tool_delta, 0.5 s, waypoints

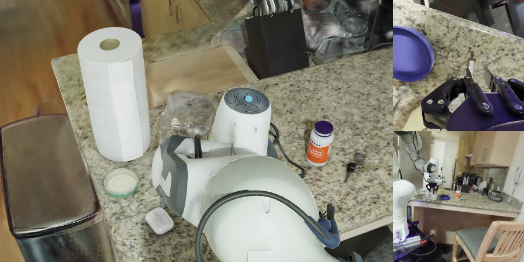R 51 858 626, -7 99 10, -81 0 -59, 30. Camera 907, 0 70 71, 100 0 0

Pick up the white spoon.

R499494540500501500501
